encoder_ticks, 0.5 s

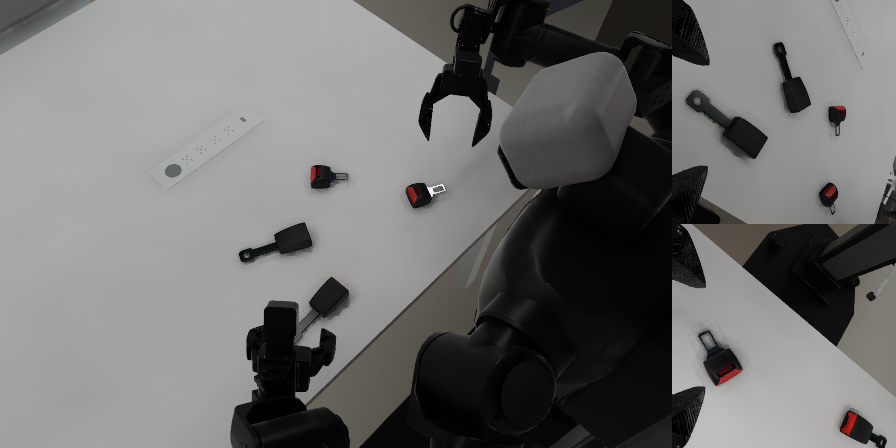R joints -36 -49 33 -81 2 -19 102, 389 -271 155, -30 41 -86, 82 57 -1, 87. L joints 47 48 26 -141 29 38 -33, 316 235 160, 48 -58 -66, -76 -65 1, 87. Camera -40 489 1216, 37 -37 -85, -70 -71 0
1642,1488,2426,1127,2067,1832,3204,87,2582,2596,2343,446,2378,2483,1675,87

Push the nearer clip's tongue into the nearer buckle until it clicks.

1529,1521,2576,1167,2129,1663,3210,82,2506,2666,2253,499,2363,2453,1658,82
